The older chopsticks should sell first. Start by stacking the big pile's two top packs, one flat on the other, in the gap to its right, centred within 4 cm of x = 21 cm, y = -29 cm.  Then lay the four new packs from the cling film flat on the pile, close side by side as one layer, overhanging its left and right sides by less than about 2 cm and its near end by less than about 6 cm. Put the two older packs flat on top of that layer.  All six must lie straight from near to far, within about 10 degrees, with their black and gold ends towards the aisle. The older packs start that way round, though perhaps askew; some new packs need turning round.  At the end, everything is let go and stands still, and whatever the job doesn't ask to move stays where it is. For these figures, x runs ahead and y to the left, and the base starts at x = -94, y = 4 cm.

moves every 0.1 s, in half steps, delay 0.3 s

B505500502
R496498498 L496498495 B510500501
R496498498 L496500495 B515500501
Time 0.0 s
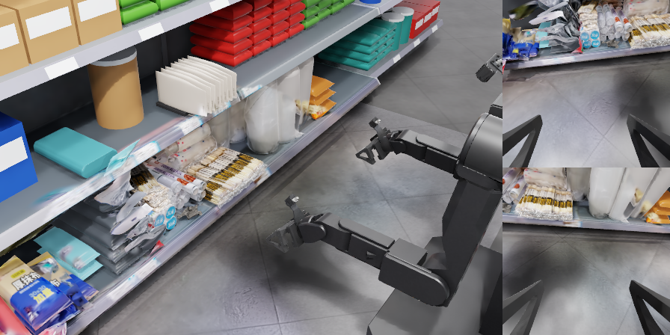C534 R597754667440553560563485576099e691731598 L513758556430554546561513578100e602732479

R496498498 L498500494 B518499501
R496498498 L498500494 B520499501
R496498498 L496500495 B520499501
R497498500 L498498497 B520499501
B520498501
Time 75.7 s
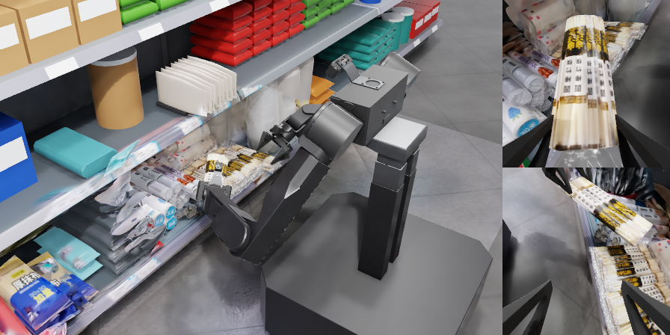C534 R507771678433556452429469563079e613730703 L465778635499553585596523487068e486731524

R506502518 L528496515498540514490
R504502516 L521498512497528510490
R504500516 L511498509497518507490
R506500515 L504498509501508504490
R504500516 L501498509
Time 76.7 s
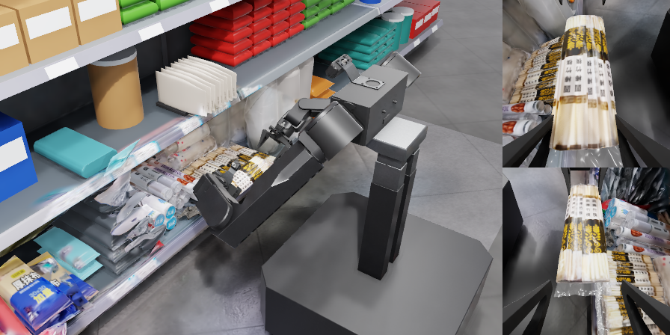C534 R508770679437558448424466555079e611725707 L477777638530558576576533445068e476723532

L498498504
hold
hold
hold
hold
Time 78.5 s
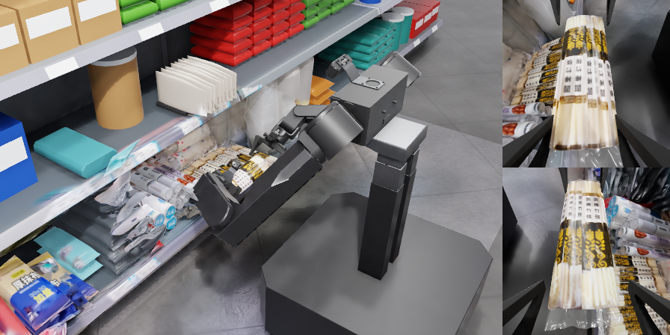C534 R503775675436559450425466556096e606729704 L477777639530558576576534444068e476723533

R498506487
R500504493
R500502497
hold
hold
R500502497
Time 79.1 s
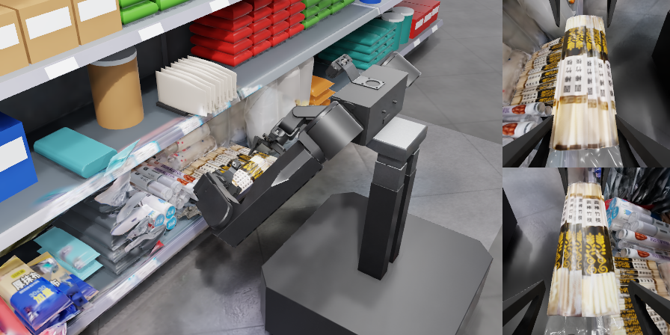C534 R502775673436558450424465556096e605729704 L477777639530558576576534444068e476723533

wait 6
R502504499500500500460
R502502499500500500460
R502502499498500501460
R500500500498500501460
R501500502500500500460
R501500502500500500460
R500500503
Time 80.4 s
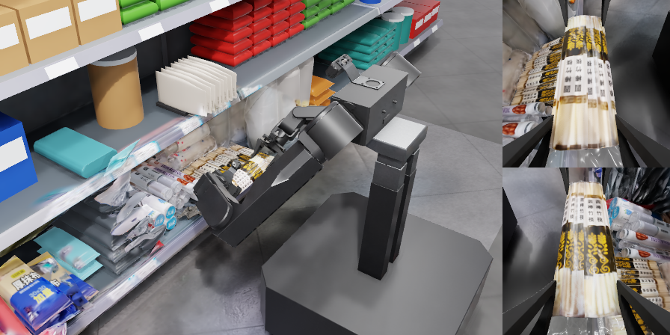C534 R502776673436558450424466556067e605730703 L477777639530558576576534445068e476723533

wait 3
L501502502500500500530
L500502500500500500530
L500502500500500500526
L500502500500500500507
hold
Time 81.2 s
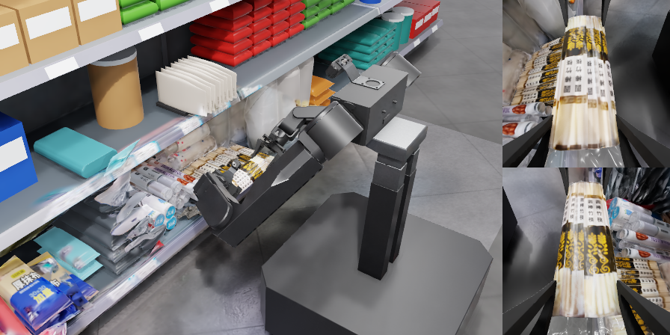C534 R502776673436558449424466556067e605730703 L477777639530558576576534444080e476723533

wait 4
L496494491
L493488480
L484468457
L476450433
R500502507496510498490 L468444432
R499504516493520497490 L478450442
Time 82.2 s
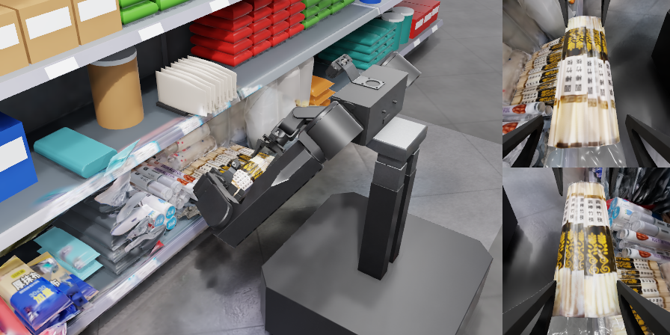C534 R502776673436558449424466556067e606730703 L477775636531558576576533444096e475721530

R502506533484540494490 L491462464
R506512545479556491490 L495472476
R507516554477566489490 L502484489
R502508548473568490490 L502488496
R496500542474566494490 L503492498
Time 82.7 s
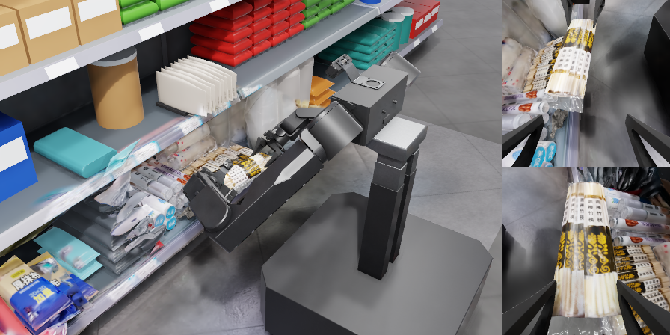C534 R502777679429558461437473573067e609733700 L471767624530558576576533445096e475714520

R494498546476566498490 L503492498
R494500553480568500490 L503492498
R495502558483566500490 L503492498
R494500563490564503490 L502496499
R492500575497564502490 L502500499
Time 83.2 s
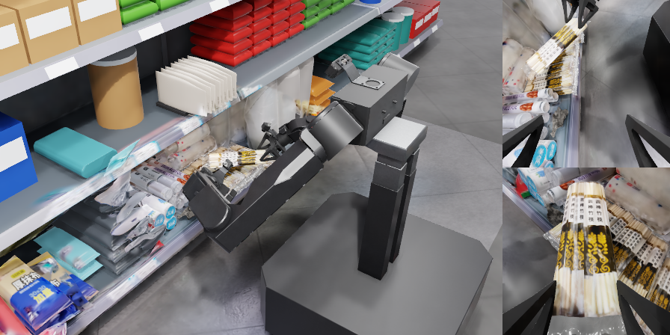C534 R503781699422562504500495600067e616744686 L471766624530558576576534444096e474713518

R493510569498556504490
R491520563497550502490
R488546548496534501490
R476552532498516504490e451508483
R483552517499506498490
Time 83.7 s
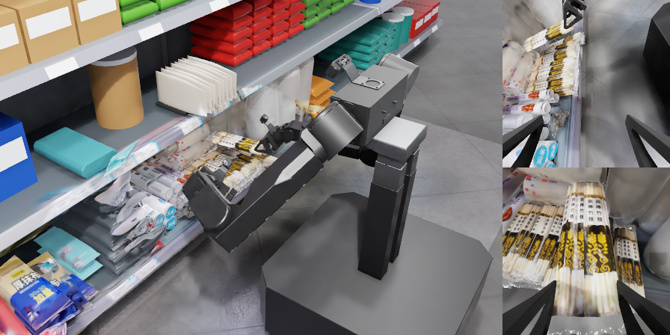C534 R503783715432562539548498587067e611752675 L471765623530557576576534445096e475713518

R491546511
R491518509
R489496505
R486486501
R486486501
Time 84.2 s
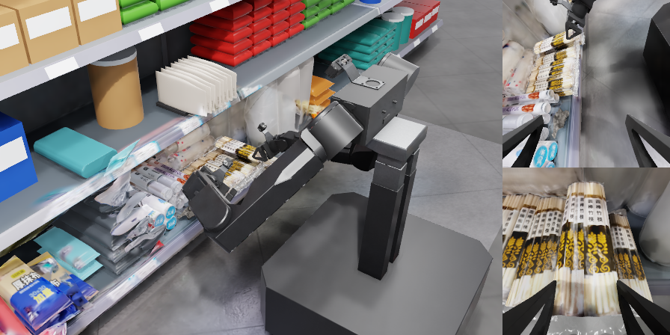C534 R502795721438563546559499581067e604754671 L471765624530557576576534445096e475713518

R486486501
R486486501
R488488501
R493494500
R497498500
hold
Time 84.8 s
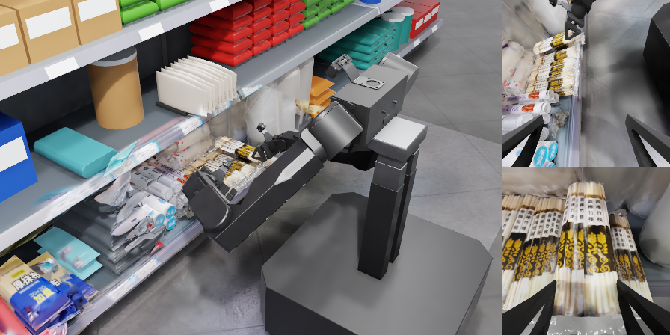C534 R501795721437563546559499581067e602753672 L471765623530557576576534445096e475713518

hold
R497506500496500498490
R496514498493500493490
R496526501493500493490
R498534501495500494490
R505540496495502494490
R503536493
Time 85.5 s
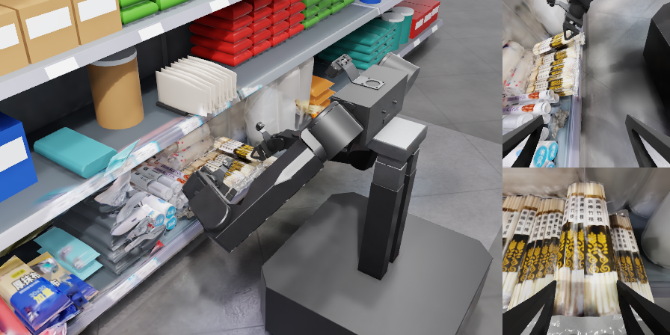C534 R499794721438564545558500581067e601753672 L471765623530557576576534445096e475713518

R496524488
R496514488
R498508494
R500508497
R502508499
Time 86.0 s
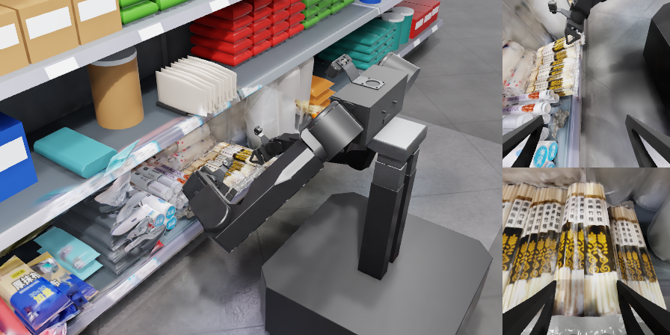C534 R499800720440567544559500581067e599753672 L471765623530557576576534445096e475713518

R502508499
R502508499
R502508499
R502506499
R502506499
R502504499
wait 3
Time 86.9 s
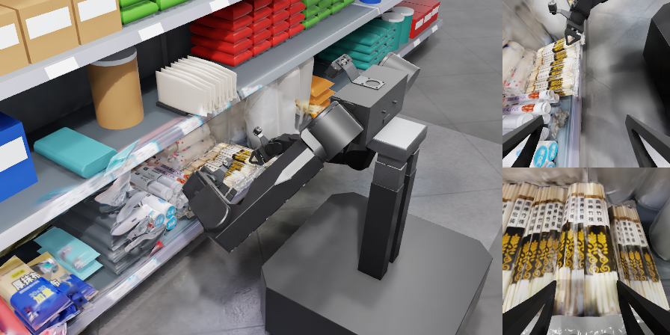C534 R498800720440567543559500581067e598753671 L471765623530557576576534445096e475713518

R500502500500500500514
R500502500500500500514
R500502500500500500513
hold
R502504499
R502504499
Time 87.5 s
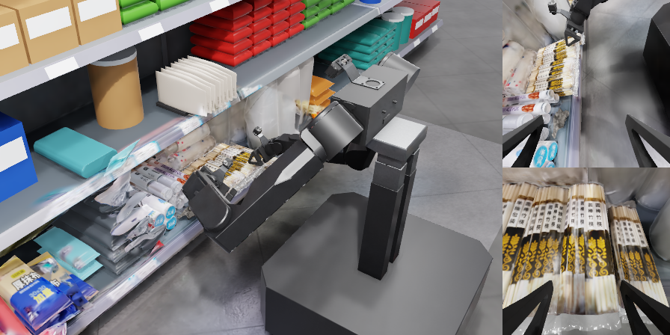C534 R498800720440567544559500581078e598753671 L471765623530557576576534445096e475713518

hold
R502504499
hold
R509492496
R519480492
R534454485
R553446481
R568464503504500502500
R569478527506500505500
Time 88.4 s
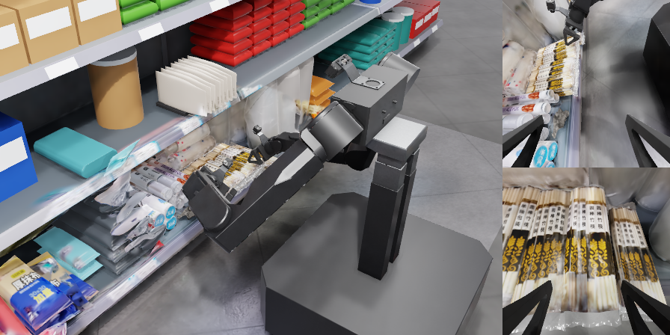C534 R498797718440567543559501581079e600753671 L471765623530557576576534445096e475713518

R586504551506502505500
R606524562505504504500
R603552564504506499500
R584564558
R548580537498504497500
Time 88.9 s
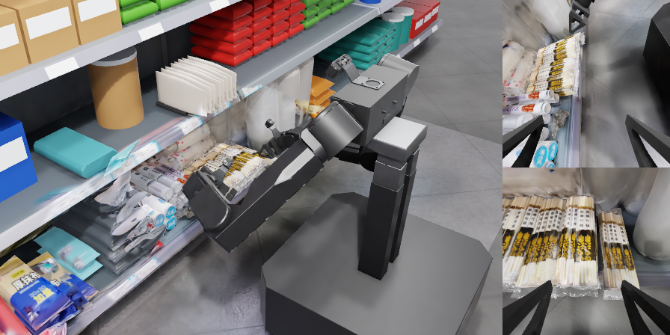C534 R513791722435562544557501582079e613753671 L471765623530557576576534445096e475713518

R530588528498504494500
R517572520498502494500
R504546516
R497516507
R497506502
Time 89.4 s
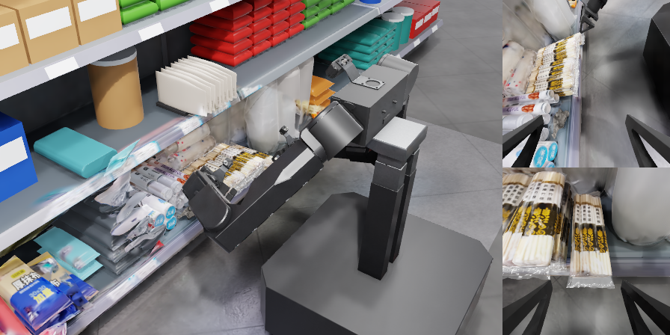C534 R524805730436561547559500581079e619752673 L471765624530557576576534444096e474713518

hold
hold
hold
hold
R493506507497500500508
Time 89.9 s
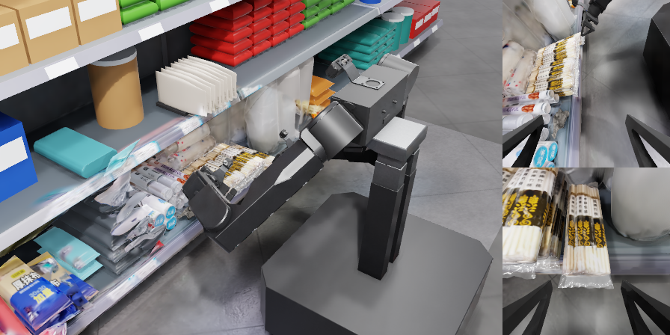C534 R523809732437562547559500581079e617751674 L471765624530557576576534444096e474713518

R485510513497500500508
R477516519500500500505
R476522518
R481530514
R483532514
R486526515
R489522513
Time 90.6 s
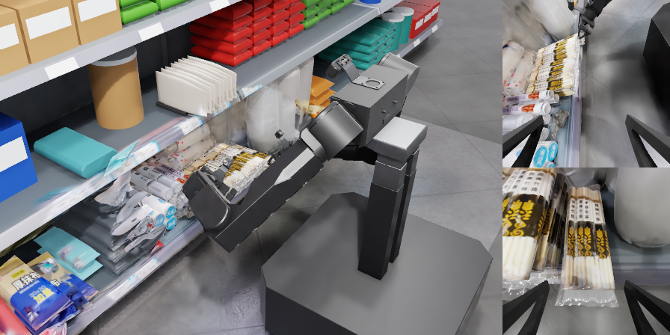C534 R518811735436561546559500581087e611750677 L471765624530557576576534444096e474713518

R497514507
R503510500
R504504499
hold
hold
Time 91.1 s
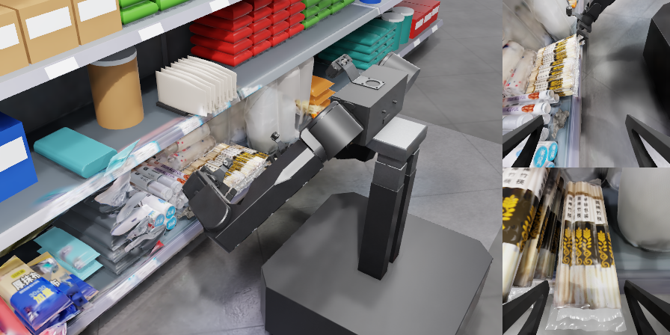C534 R515815738436562546559500581087e604749680 L471765624530557576576534444096e474713518

R502502499499500498460
R502502499499500498460
R500500500500500500460
R500500500500500500460
R502502499500500500460
R500502500500500500460
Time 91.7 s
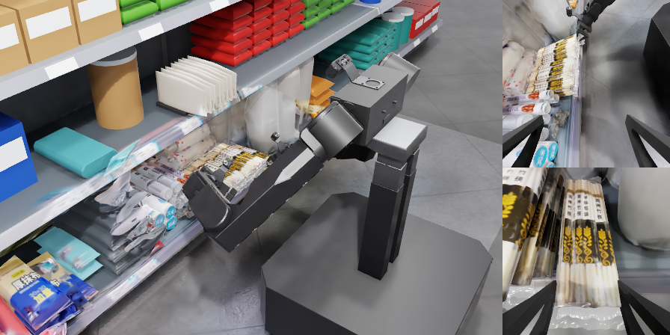C534 R515816738437562546559500581068e604749680 L471765624530557576576534444096e474713518

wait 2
R506486505
R511472509
R510432510502502503490
R518402514504504505490
R507376510507504510490
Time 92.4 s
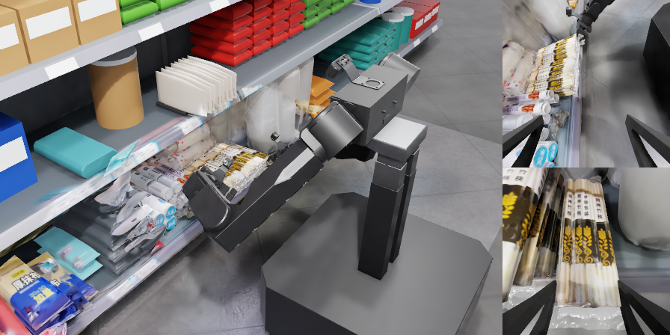C534 R515815737437563545558500581068e605749680 L471765624530557576576534444096e474713518

R495364506511504512490
R473392480508502511490
R468428462506500508490
R447470427
R427494392501496504490
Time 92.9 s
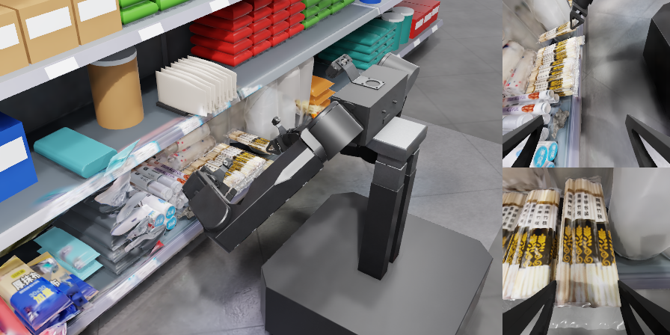C534 R515792736438562548561500579068e611751676 L471765624530557576576534444096e474713518

R410504368496492505490
R412504368495494504490
R417500382
R416496383500496503490
R422502391498494501490
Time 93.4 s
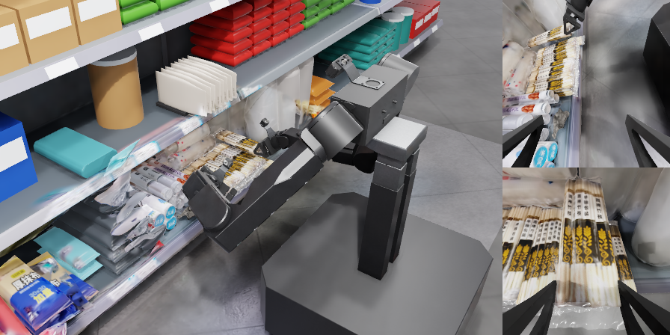C534 R501789717437560549561499579068e604755668 L471765624530557576576534444096e474713518

R426502405
R446510445
R458520469498498501490
R478534496498500497490
R489540508
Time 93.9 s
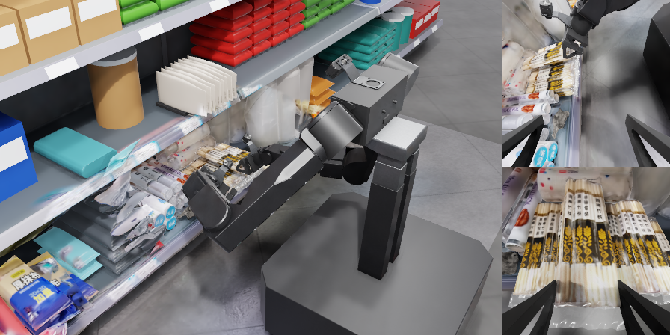C534 R483790689435560547559501581068e590758654 L471765624530557576576534444096e474713518

R490532510
R491526504e485492521
R491510504e490494520
R492500506
R503500515
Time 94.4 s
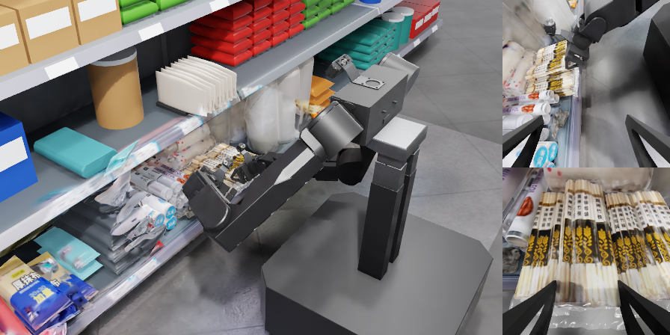C534 R481798688436561547559500580068e586757653 L471765624530557576576534444096e474713518

R503500515
R503500515
R503500515
R502500513
R501500509
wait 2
